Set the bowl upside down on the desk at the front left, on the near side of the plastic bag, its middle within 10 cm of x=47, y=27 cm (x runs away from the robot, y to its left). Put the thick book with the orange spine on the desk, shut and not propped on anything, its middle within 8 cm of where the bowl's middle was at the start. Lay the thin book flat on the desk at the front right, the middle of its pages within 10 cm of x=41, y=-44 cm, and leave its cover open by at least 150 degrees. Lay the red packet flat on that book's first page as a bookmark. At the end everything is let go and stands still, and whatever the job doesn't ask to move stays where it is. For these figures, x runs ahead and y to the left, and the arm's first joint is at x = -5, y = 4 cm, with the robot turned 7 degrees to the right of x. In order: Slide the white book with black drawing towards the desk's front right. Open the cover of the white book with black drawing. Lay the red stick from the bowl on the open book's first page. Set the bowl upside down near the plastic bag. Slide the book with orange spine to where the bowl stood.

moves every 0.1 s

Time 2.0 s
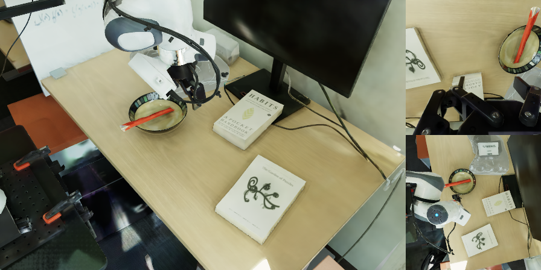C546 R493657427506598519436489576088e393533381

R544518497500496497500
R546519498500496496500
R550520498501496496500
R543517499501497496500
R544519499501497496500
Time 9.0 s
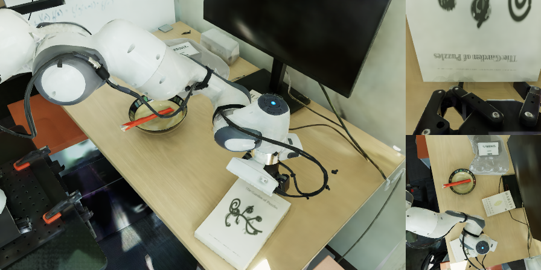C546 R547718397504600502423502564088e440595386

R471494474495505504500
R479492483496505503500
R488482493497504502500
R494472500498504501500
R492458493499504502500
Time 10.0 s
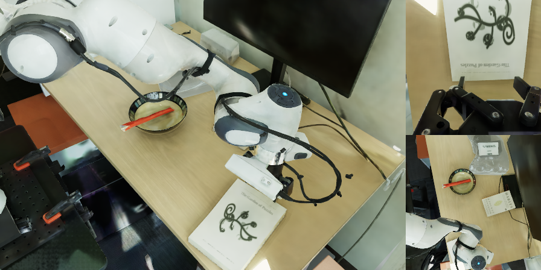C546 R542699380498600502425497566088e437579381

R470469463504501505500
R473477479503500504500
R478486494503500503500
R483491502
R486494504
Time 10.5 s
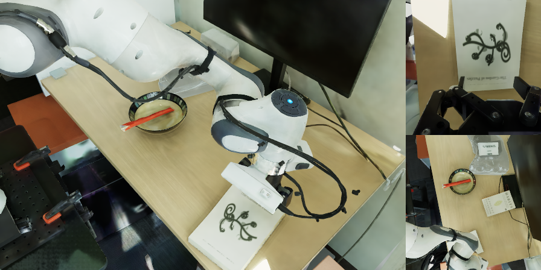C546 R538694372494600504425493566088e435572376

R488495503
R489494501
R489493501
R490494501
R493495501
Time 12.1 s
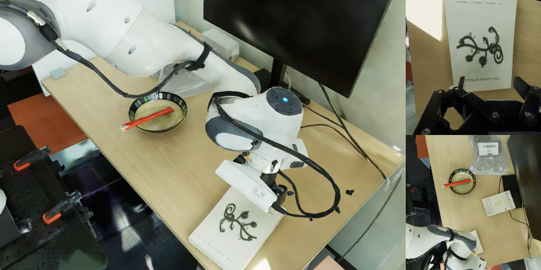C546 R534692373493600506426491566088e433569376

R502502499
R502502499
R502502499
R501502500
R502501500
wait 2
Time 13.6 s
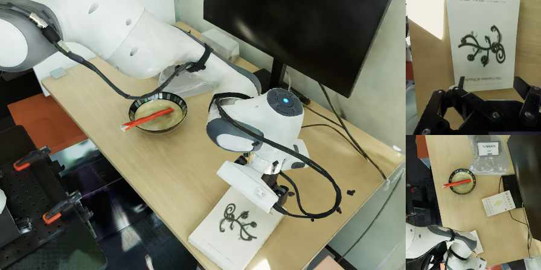C546 R535693372494600506425492566088e434571375

R501518476505498506500
R502524468507497509500
R504526466509497510500
R506531469509497510500
R507535475509497509500
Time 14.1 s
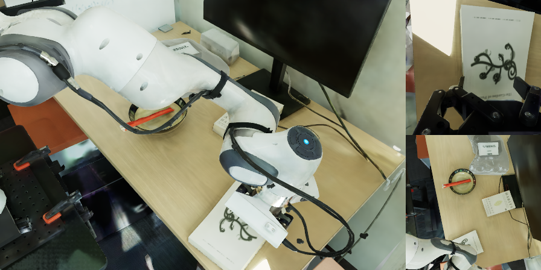C546 R535701360484598512425480563088e439581368

R505536488506497506500
R504535498504498503500
R500527507503499502500
R497517511
R495506511
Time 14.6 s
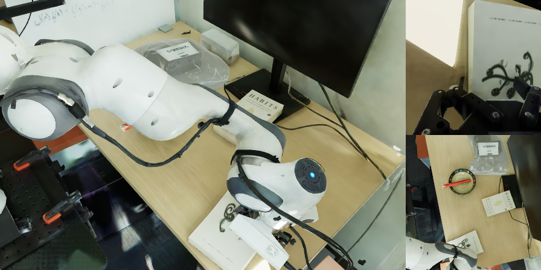C546 R535714358480597516425474561088e443593364

R494499509
R493493508
R491490508
R490486508
R489482507
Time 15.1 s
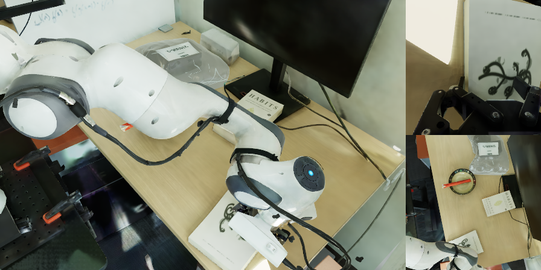C546 R534713360479596516425474560088e442592364

R488479507
R487477506
R486473506
R485470506
R484468507
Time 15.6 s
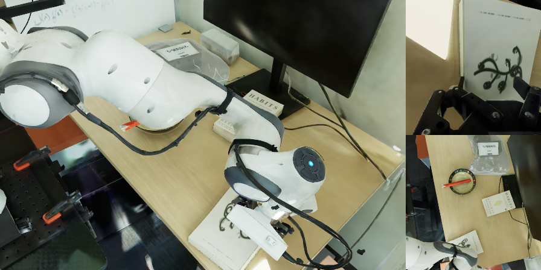C546 R534707361480597517425474560088e441586365

R482467508
R480468509
R479469510
R479474508
R480478507
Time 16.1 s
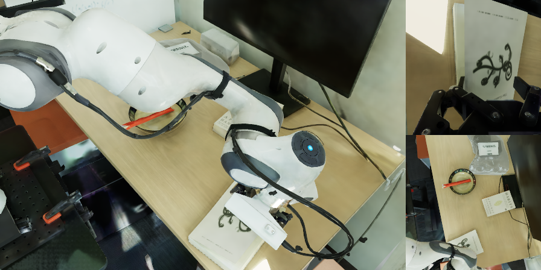C546 R533698363481597518424474560088e439579366

R481485505
R482490504
R483493503
R484495503
R485495502
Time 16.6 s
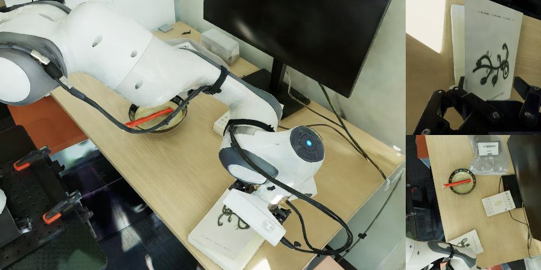C546 R532696364481597518424474560088e438576366

R485495502
R486496502
R487498501
R489501499
R492504498
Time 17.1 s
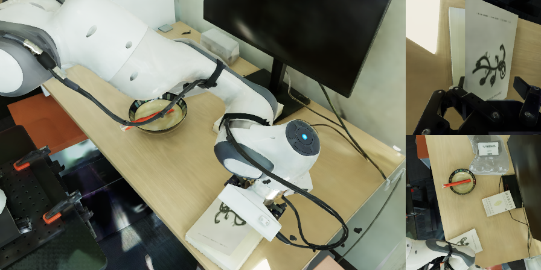C546 R529694365480596517424474560088e436573367

R496504497
R500503498
R503501499
R505500499
R505500500
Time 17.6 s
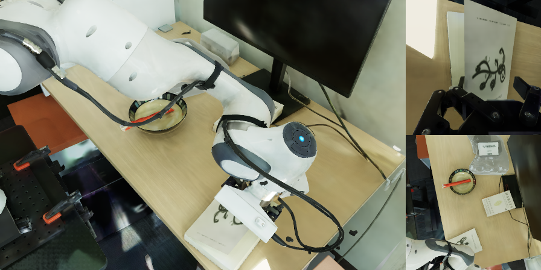C546 R527695365479596517425473561088e436572367

R505500500
R505500499
R505500500
R505500500
R504500500
R503501499
R502502499
R501502499
R501503499
R501503499
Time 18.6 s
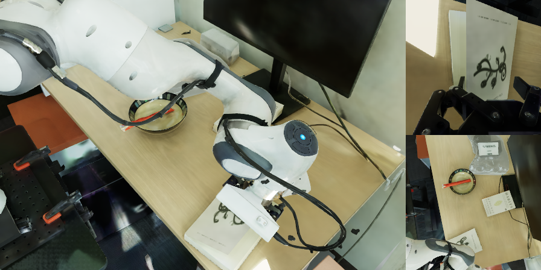C546 R528695365480597517425474561088e436573367

R501502499
hold
hold
hold
hold
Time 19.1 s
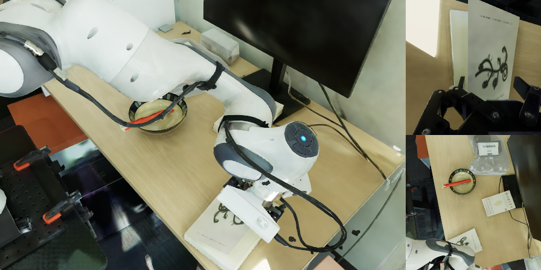C546 R528695364480597516425474561088e436573367

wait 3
R497496503
R494492505
R488482510
R482472514
R471462521
R462456526
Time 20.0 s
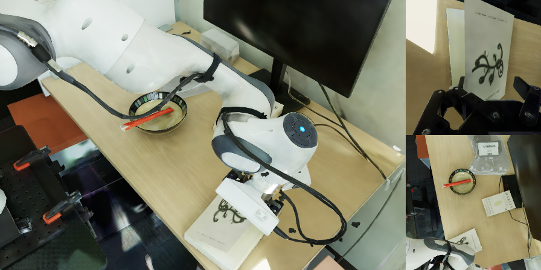C546 R527690367480597517425474561088e434569368

R454457530
R449462533
R449469530
R448476529
R447481528
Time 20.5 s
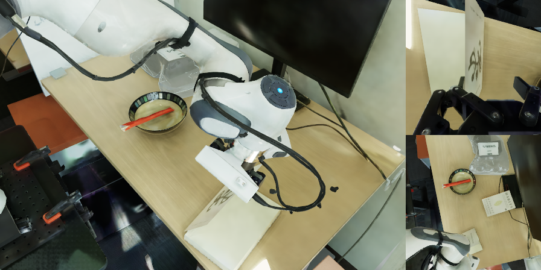C546 R516679378479596517425473560088e425555372

R446484529
R456487521
R456490522
R455493523
R451496526
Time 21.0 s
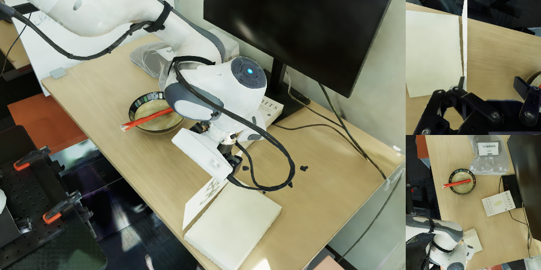C546 R503676388479596517425473560088e417547374

R458496521
R458501521
R457505522
R454509525
R462506520
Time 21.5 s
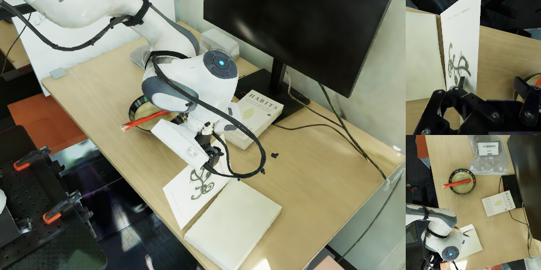C546 R493679395478596516425473560088e411543376

R463510520
R464515520
R461520522
R468516517
R470520515
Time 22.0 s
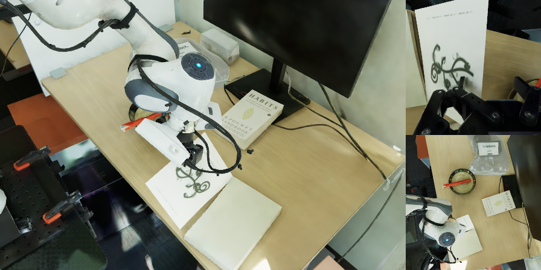C546 R481687404478596515424474559088e410542379

R473525514
R473531515
R475539514
R478544512
R483539508
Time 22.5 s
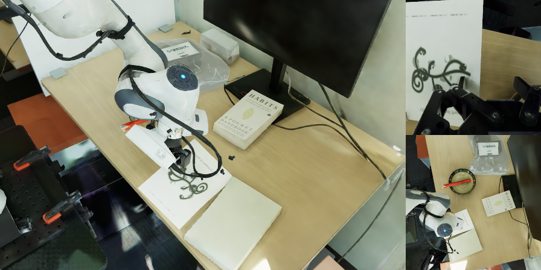C546 R475697409479596516425473561088e412545382

R488531504
R492506500
R496484499
R496461510499499498500
R492445519497500498500
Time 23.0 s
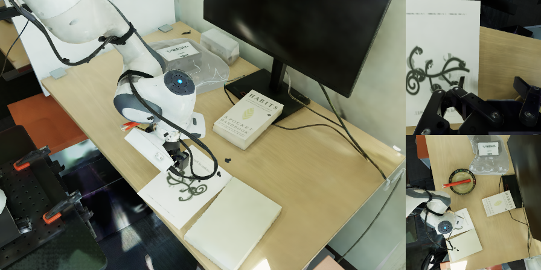C546 R474700412480597515425475561088e413547384

R485448531494500499495
R479457538492501500495
R475470539491502500500
R475483538490502501491
R478491537490503501491
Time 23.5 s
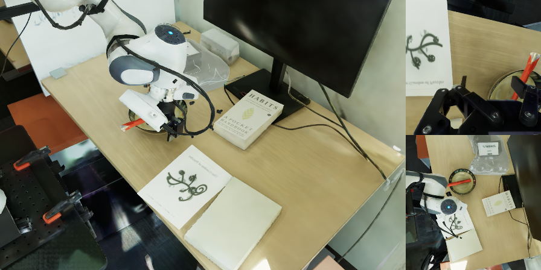C546 R470688429483598506425482564077e404541388

R481494537490503501492
R488496524492502501500
R490498525492502501490
R491501527491502501490
R490501534490502501490
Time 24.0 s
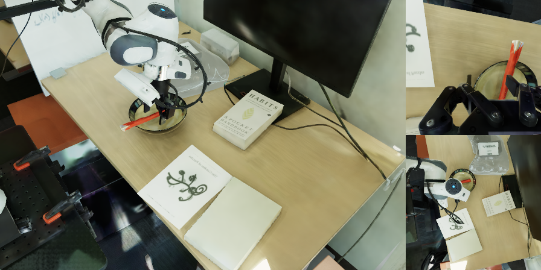C546 R465686442484599498426489567064e401542395

R491502527492502501500
R492502528492502501493
R493502524492502501493
R494502523491502501494
R495501519492501501500
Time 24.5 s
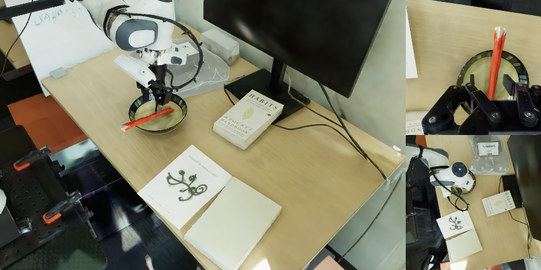C546 R462686455484598491427494568056e401546401

R495501516493501501495
R496501512494501501495
R497501508494501501500
R497501506495501501500
R497501505495501501500
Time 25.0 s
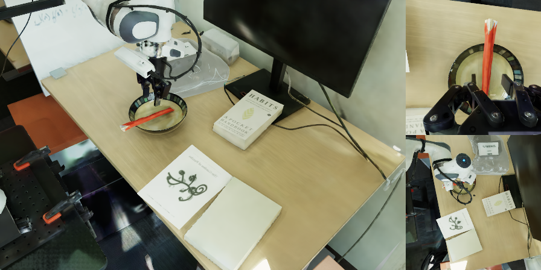C546 R461687461484598487428497569051e401549406

R497500503496501501500
R496500503496500501500
R496500503495500501500
R496499502495500501500
R496500500496500501500
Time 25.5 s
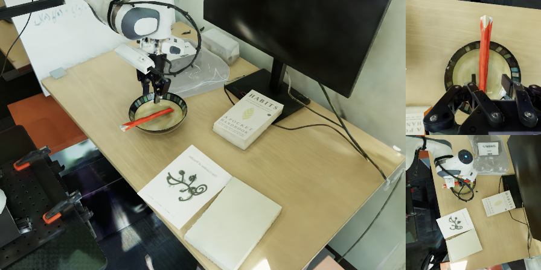C546 R461687464484598485428499569051e401550407

R497500498497500501500
R497500495497500501500
R497499494497500501500
R497499494497500501500
R497499494497500501500
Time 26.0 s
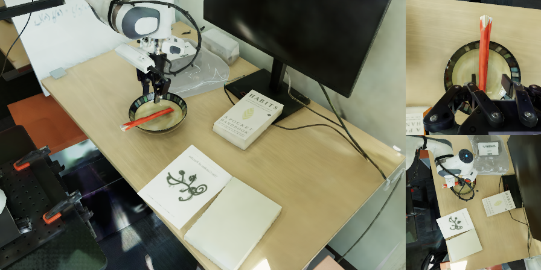C546 R460687464483597484428499569051e401551408

R497499496
R498499498
hold
hold
hold
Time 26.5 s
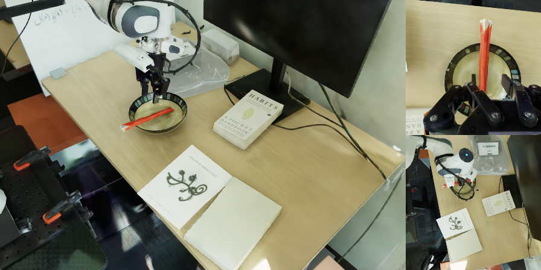C546 R460686464483597482428500569051e401551409

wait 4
R498512498
R496523496
R493537494500500500493
R492546494501500499493
R494540496502500499494
R493536497
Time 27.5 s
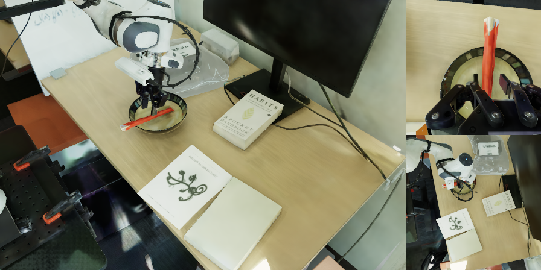C546 R458698460482596479428501569044e403556412

R494530499503500499500
R495523501504500499500
R495518501504500499500
R496511502504501499460
R497505503504501499460
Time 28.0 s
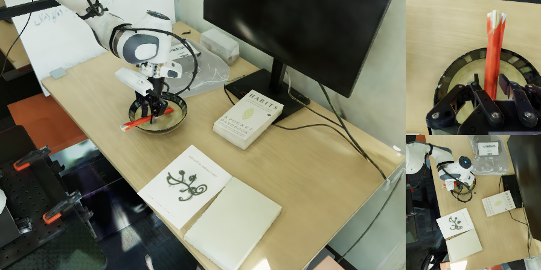C546 R457706459482596479428502569042e405559414

R497502503504501499460
R497501504504501499467
R497501503504501499476
R497501503504501499476
R497501503504501499476
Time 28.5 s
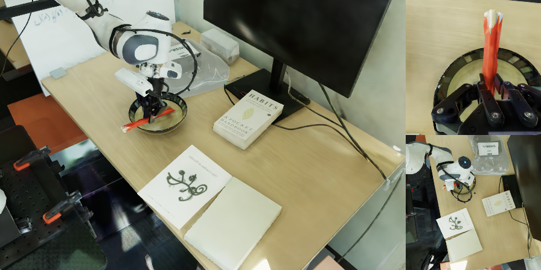C546 R457706459483596479428502569023e405559414

R497501504504501500490
R497501504
R497501503
R498501502
R498491502
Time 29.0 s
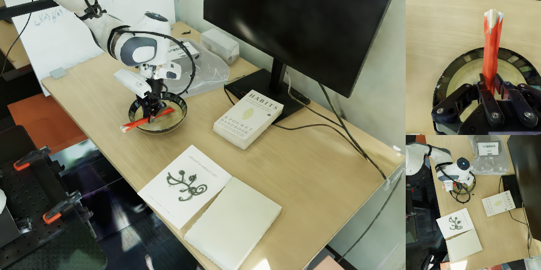C546 R457706460483597483429500570023e405558413

R498482502
R503465494
R509449483500498500490
R516448469500499499490
R520452456
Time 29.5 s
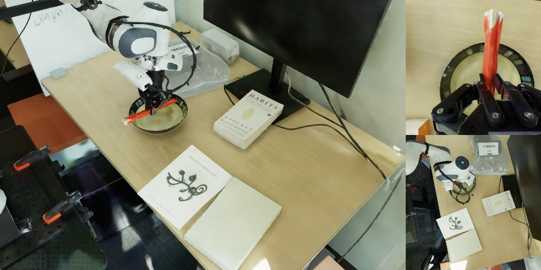C546 R460697460486598487430499571023e403553409

R521460448498498500490
R513472457497497501490
R514481457497497501490
R516488456497497501490
R522491452497497500490
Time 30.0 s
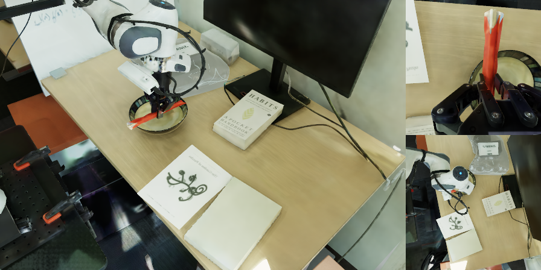C546 R467690447486598489430498572023e403547402

R520492459498497500490
R523492458498497499490
R524492458499496499490
R526492454499496498490
R521491461499497499490
